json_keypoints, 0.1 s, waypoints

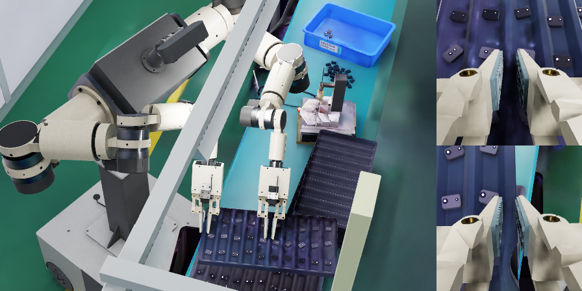R 530 -160 166, 28 -43 -86, -84 -54 0, 11. L 680 -63 165, 36 -57 -74, -85 -53 0, 11. Base. Head 0 60. Camera 1330 -1067 1761, -44 53 -72, 77 64 0
{"right": {"points": [496.3, -108.6, 269.2, 543.3, -151.8, 166.4, 517.0, -168.8, 166.2]}, "left": {"points": [636.4, 6.2, 253.3, 666.3, -70.9, 165.0, 692.8, -54.2, 164.9]}, "base": [0.0, 0.0, 0.000], "head": [0.000, 1.046]}

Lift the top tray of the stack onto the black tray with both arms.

{"right": {"points": [491.0, -109.8, 266.3, 534.5, -155.2, 163.7, 517.9, -166.5, 163.6]}, "left": {"points": [632.4, 1.6, 250.5, 669.0, -71.4, 162.1, 685.6, -60.3, 162.0]}, "base": [-0.1, 0.3, 0.000], "head": [0.000, 1.042]}
